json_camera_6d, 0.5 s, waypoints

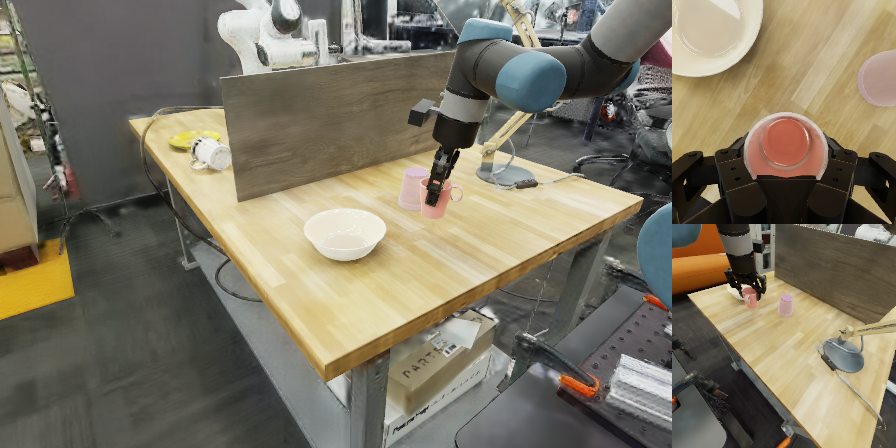R 193 -60 791, -14 83 54, 41 -45 80, 55. Camera 441, -2 -87 -49
{"arm": {"position": [0.193, -0.060, 0.791], "rotation": [-0.902, -0.335, 0.271, 0.406, -0.449, 0.796], "gripper": 0.055}}

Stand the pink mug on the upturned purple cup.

{"arm": {"position": [0.191, -0.106, 0.790], "rotation": [-0.903, -0.339, 0.265, 0.404, -0.455, 0.793], "gripper": 0.015}}
